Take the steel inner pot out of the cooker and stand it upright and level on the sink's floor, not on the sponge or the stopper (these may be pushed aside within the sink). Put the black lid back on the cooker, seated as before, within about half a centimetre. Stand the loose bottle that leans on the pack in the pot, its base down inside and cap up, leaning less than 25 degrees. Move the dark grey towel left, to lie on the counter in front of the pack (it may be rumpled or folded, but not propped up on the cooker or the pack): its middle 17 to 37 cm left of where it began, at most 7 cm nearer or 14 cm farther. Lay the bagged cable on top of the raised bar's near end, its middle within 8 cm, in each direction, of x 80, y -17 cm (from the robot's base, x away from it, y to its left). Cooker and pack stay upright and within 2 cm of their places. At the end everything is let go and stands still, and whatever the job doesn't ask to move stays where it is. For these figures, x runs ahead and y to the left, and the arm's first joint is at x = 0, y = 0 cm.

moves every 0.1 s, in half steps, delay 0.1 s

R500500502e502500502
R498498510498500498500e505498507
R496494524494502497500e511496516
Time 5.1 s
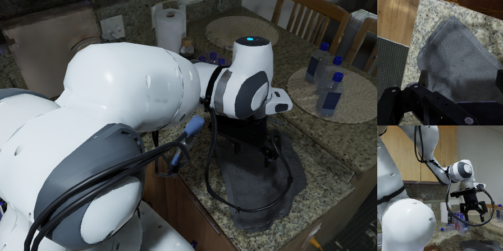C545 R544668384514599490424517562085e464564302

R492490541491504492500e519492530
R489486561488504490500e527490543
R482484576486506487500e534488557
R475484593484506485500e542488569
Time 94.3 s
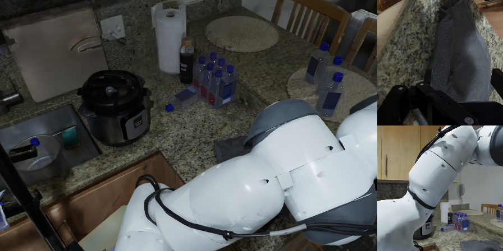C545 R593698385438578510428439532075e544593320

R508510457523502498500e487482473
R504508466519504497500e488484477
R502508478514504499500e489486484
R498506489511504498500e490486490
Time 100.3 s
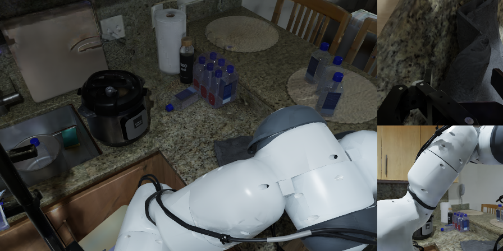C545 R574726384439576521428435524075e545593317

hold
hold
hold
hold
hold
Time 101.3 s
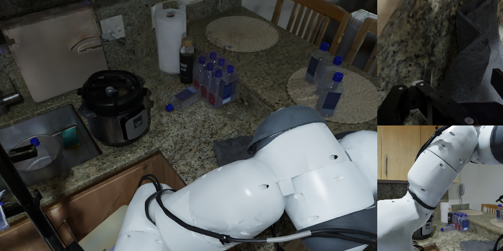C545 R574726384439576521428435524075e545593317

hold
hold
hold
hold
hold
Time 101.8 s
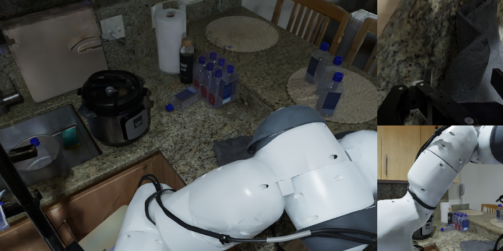C545 R574726383439576521428435524075e545593317

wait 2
R498500500498500500460
R498500500498500500460
R498500500500500500460
R498500502500500500460
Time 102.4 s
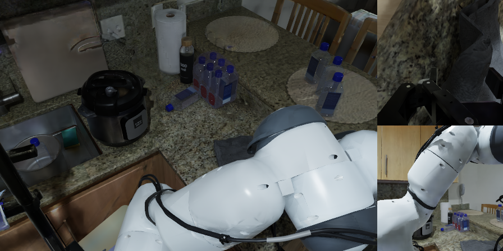C545 R574726383439576520428436524059e545593317

R498500502500500500460
R498502502500500500460
R495504503500500500460
R495504503500500500460
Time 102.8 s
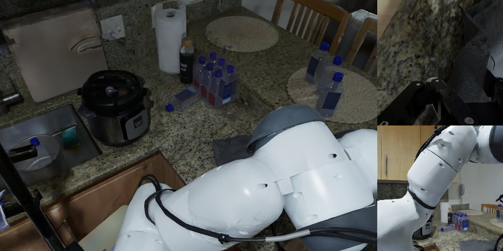C545 R574725383439577520427436524047e545593317

R497504504500500500460
R497504504
R498504502
R498504502
R500504502
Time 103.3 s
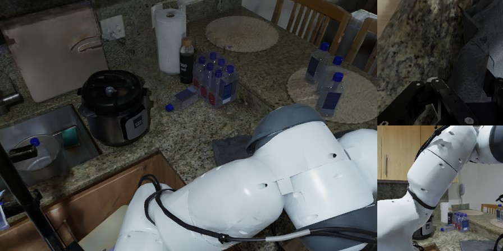C545 R574726383439577520427436524046e545593317

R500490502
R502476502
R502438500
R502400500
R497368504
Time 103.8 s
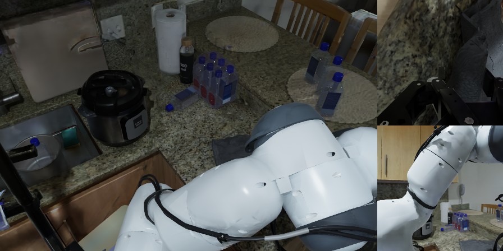C545 R573722384439577519427436524045e542590318

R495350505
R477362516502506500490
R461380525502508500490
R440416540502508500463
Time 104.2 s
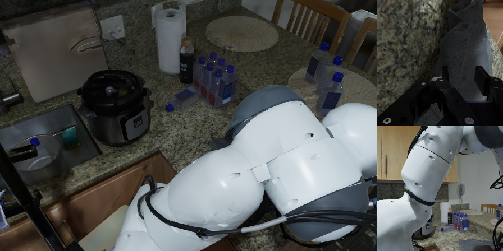C545 R572706386439577519427436524033e535583318

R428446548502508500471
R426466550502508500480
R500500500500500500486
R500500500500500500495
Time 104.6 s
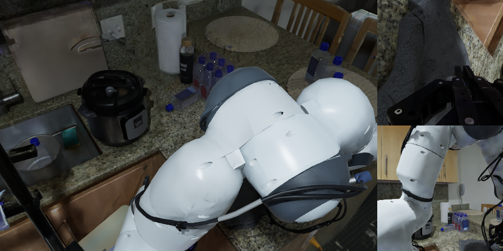C545 R560699393438576518428435525000e528577320

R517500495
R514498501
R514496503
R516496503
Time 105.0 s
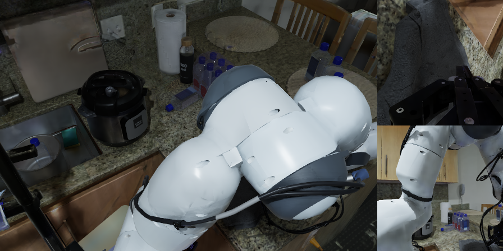C545 R560700392438576518428435525000e527576320

R516496503
R523496498504502501514
R530498493504502501507
R549504478504504501526
R565510465504504501518
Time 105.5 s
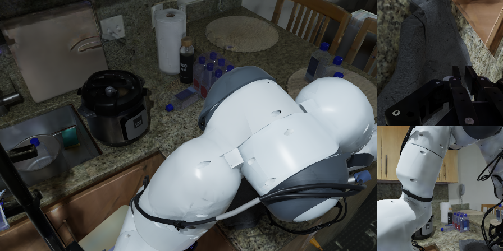C545 R563699392439577520428436526011e528577320

R575512457504504501540
R573512458506504503533
R561510464506502503524
R541506475504500503516
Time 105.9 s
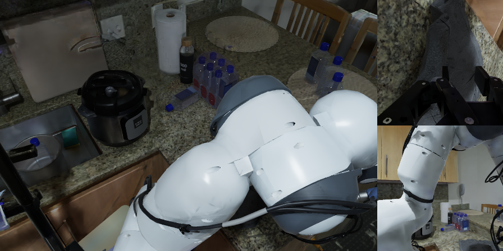C545 R575701385441577524429436529045e532580317

R532504481504498503525
R527502485502496502517
R525500484502496502516
R523500484502496502508
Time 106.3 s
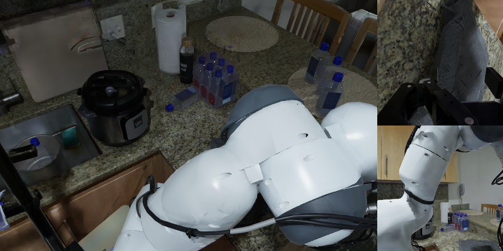C545 R580702382441577525429436530070e535582315

R519500485
R515502486
R515502486502496502506
R515500486502496502505
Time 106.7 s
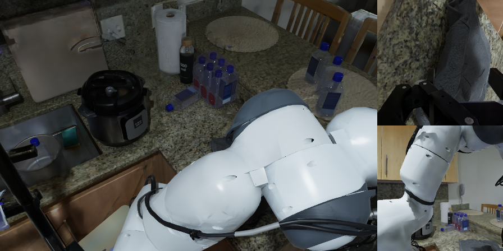C545 R582703381441577526430436531071e536583315

R512500488
R508498489
R503498492
R501498494
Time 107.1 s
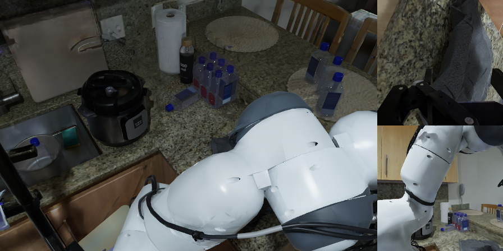C545 R584703380441577526430436531075e537584314

R499498494
R499498494
R501498496
hold
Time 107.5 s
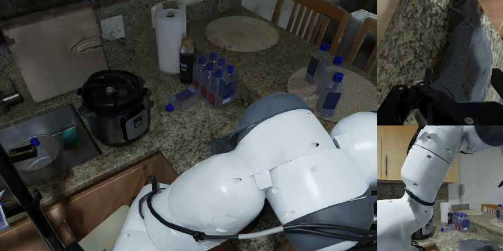C545 R584703380441576525430435530075e537585314

hold
hold
hold
hold
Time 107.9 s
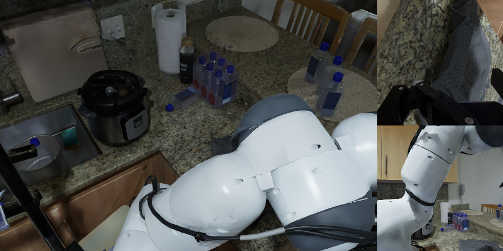C545 R584703379440576525430435529075e538585314

hold
R489510506
R477520512
R459540523
R443558534500498498500
R438564540
R436568539
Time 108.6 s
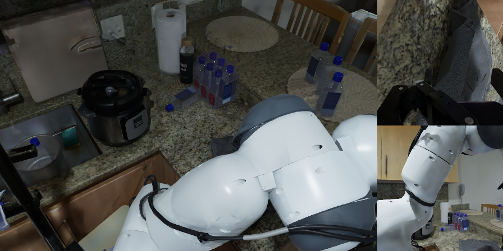C545 R579709382439575524430434528075e539586315

R441564534
R448558529
R462542521
R468536521
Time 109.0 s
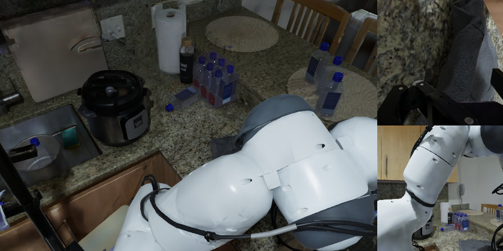C545 R572716385438575523430434527075e540587317

R474530520
R476528518
R476526518
R479522516
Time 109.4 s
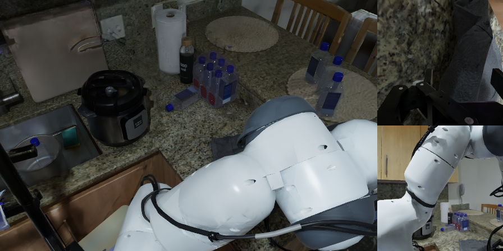C545 R569721386438575523430434527075e541588317

R481520517
R481518515
R481518515
R479518514
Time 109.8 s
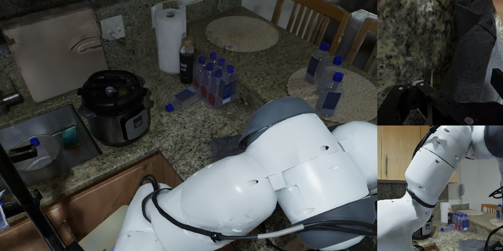C545 R567723387439575523430434527075e542589318

R481514515
R483510513
R485508514
R488506512
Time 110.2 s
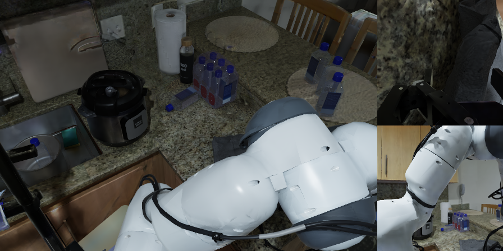C545 R566725388439576524429435527075e542590318

R488504510
R490500508
R495498505
R500494502
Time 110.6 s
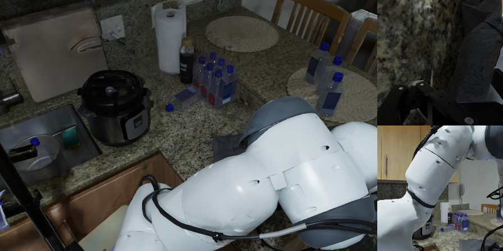C545 R564726389440576524429435527075e542590318

R502494500
R502494500
R502494498
R502494498
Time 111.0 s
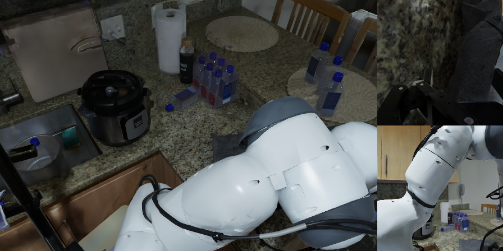C545 R564726389440576525429435528075e542589318

R502496498
R501496496
R501498496
hold
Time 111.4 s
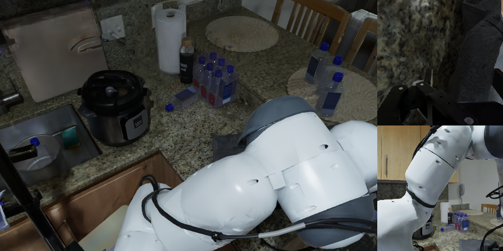C545 R565725390440576525429435528075e542589318

hold
hold
hold
R500500498500500500460
R500500498500500500460
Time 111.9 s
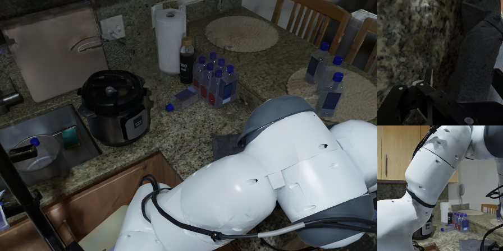C545 R565725389440576525429435528074e541589318

R500500498500500500460
R498502498500500500460
R498502498500500502460
R498502498500500502460
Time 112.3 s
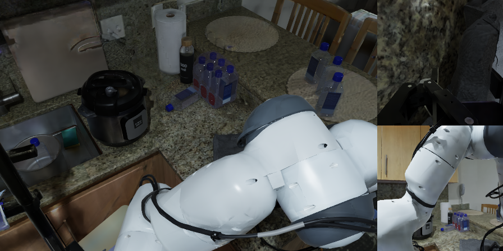C545 R565725389440576525429435528061e541589318

R498502498500500500460
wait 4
R500490500
R500478500
R500444500
R500414500
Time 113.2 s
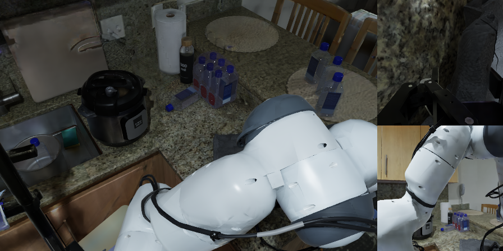C545 R565724389440576525429435528060e540588318

R498386502
R496372501
R482378511
R470390519
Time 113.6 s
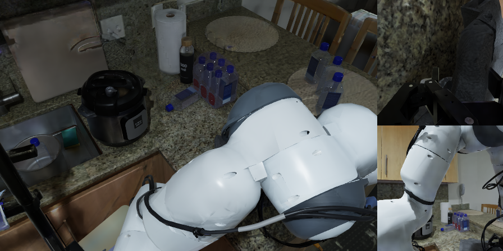C545 R565711390440576526430435527059e534582318

R449418535
R435440547498502500490
R440462542
R438478548
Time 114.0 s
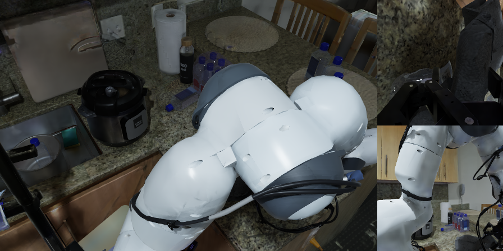C545 R558699395440576526429435527059e525575320

R439488554496504499490
R435492565496506497490
R452494552496506497490
R452496554497506495490
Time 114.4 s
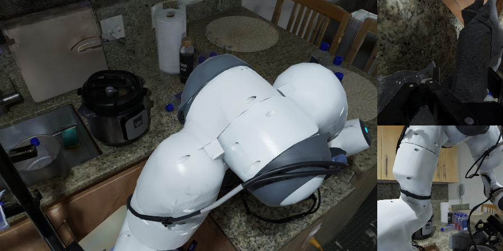C545 R548698402439575526431433527058e520572323

R451498558499506496490
R448498564499506496490
R441512567499504496490
R441522569497504495490
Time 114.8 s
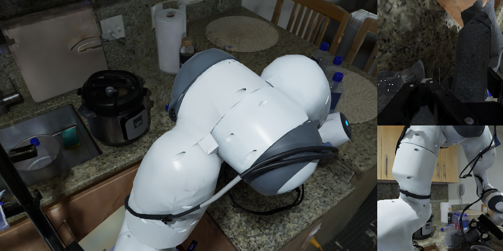C545 R540699409439575527431434529058e518571325

R460518554
R469532549498504498460
R475546548502506500460
R484564546502506500462
